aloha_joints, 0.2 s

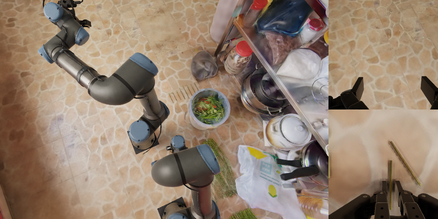R joints -7 -127 -138 -6 90 180, 178 121 16, 0 0 -100, -99 14 0, 16. L joints 26 -100 -90 -58 69 40, -77 930 490, 17 47 -87, 94 -33 0, 87. Camera 43 9 1406, 12 28 -95, 91 -41 0
[0.451, -1.749, -1.569, -1.009, 1.211, 0.697, 1.00, -0.123, -2.212, -2.413, -0.096, 1.570, 3.148, 0.18]

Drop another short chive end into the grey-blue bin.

[0.451, -1.749, -1.569, -1.009, 1.211, 0.697, 1.00, -0.124, -2.215, -2.409, -0.096, 1.570, 3.147, 0.06]
